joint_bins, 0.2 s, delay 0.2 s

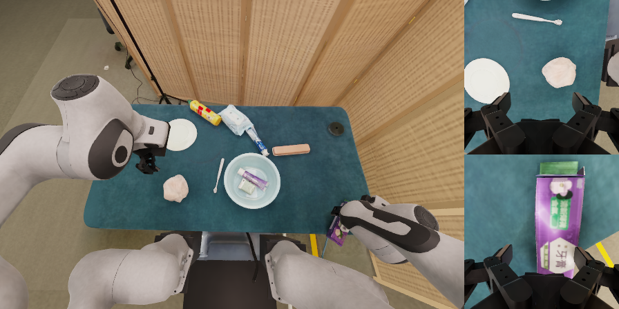R joints -10 -8 -52 -171 -16 162 -55, 167 -491 51, -1 7 -100, -58 -81 -5, 85. L joints 1 -41 0 -153 0 113 45, 333 253 313, 1 1 -100, -100 0 -1, 85. Camera 142 -12 846, 37 3 -93, 5 -100 -1

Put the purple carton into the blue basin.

132 135 133 128 156 133 109 255 128 128 128 128 128 128 128 255
